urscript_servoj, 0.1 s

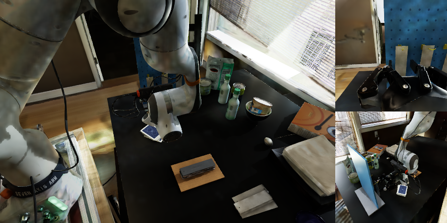R joints -16 44 20 -132 101 105 3, 464 294 143, 24 97 -1, 97 -24 1, 55. Camera 160 -400 626, 37 66 -65, 86 -51 -2
servoj([-0.2807, 0.7691, 0.3452, -2.3026, 1.7660, 1.8386, 0.0574])
rq_move(95)

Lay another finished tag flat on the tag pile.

servoj([-0.2770, 0.7698, 0.3521, -2.2942, 1.7634, 1.8384, 0.0779])
